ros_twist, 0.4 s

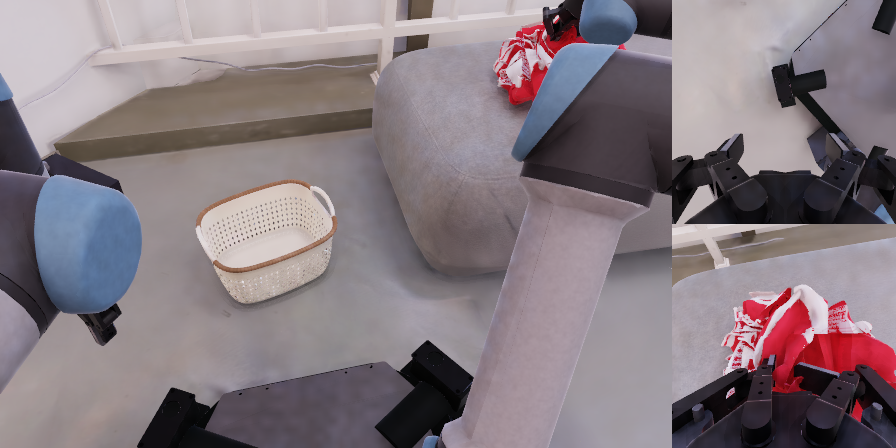R 816 -597 503, 53 -14 -84, -26 -97 0, 18. L 324 252 491, -4 0 -100, -67 -75 2, 85. Camera -55 41 965, 69 -14 -71, -20 -98 0

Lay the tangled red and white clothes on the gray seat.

right_twist: {linear: {x: 0.002, y: 0.001, z: -0.021}, angular: {x: 0.00, y: 0.00, z: 0.00}}
right_gripper: {position: 0.000}
left_twist: {linear: {x: 0.000, y: 0.000, z: 0.000}, angular: {x: 0.00, y: 0.00, z: 0.00}}
left_gripper: {position: 0.085}
